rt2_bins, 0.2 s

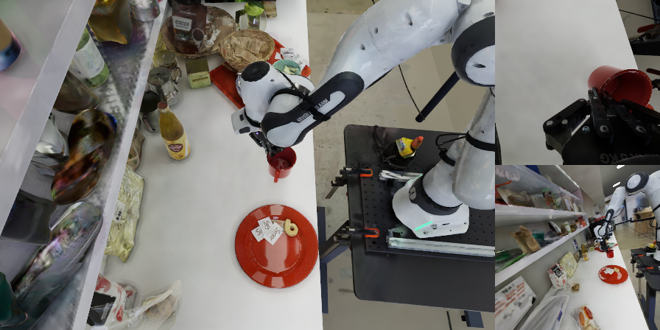R 461 -124 122, -16 8 -98, -86 48 17, 7. Camera 496 369 1008, 3 -45 -89, -100 -8 0

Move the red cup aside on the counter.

0 128 104 121 128 127 143 255
